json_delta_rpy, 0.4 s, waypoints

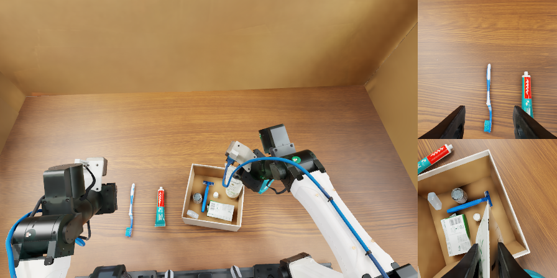R 276 -106 192, 25 49 -84, 86 -51 -4, 17. L 227 256 236, 56 2 -83, 3 -100 0, 43. Camera 26 -2 854, 49 -3 -87, -5 -100 1

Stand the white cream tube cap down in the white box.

{"right": {"position": {"x": 1.9, "y": 6.5, "z": 10.7}, "rotation": {"roll": 2.4, "pitch": -3.2, "yaw": 1.4}, "grip": 0.00}, "left": {"position": {"x": 0.0, "y": -0.2, "z": 0.0}, "grip": 0.45}}
